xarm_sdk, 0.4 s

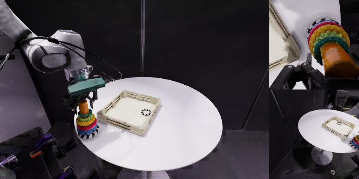R 369 52 137, -1 3 -100, -99 12 2, 71. Camera 185 -486 528, 61 63 -48, 72 -69 -1
arm.set_servo_cartesian([368.8, 51.5, 136.5, 179.0, 1.5, -97.0])
arm.set_gripper_position(685)

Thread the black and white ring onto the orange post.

arm.set_servo_cartesian([367.3, 45.0, 136.4, 179.5, -0.2, -97.8])
arm.set_gripper_position(733)
